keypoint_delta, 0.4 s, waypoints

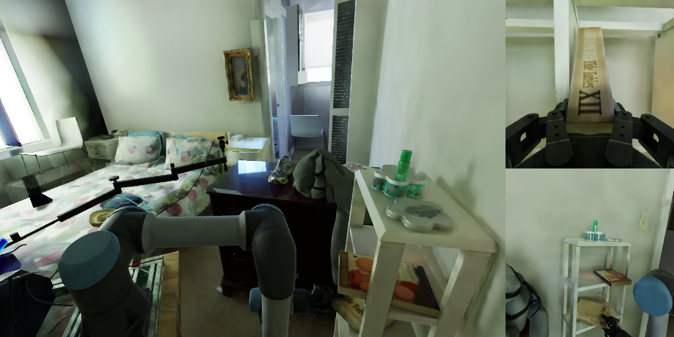R 225 726 546, 99 0 -11, 0 -100 0, 43. Camera 562, -3 37 93, 100 9 0

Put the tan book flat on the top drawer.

R353463531500460509500540508
